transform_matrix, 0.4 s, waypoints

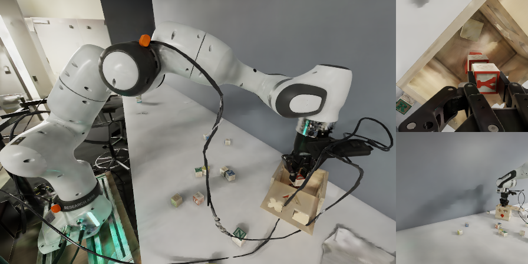R 603 -437 125, -1 1 -100, -86 51 1, 30. Camera 99 -579 513, 52 73 -45, 80 -59 -4
matrix: -0.514 -0.858 -0.012 0.603 -0.858 0.514 0.009 -0.437 -0.002 0.015 -1.000 0.125; gripper: 0.030

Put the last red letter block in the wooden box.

matrix: -0.523 -0.852 0.001 0.603 -0.852 0.523 -0.002 -0.436 0.001 -0.002 -1.000 0.109; gripper: 0.000
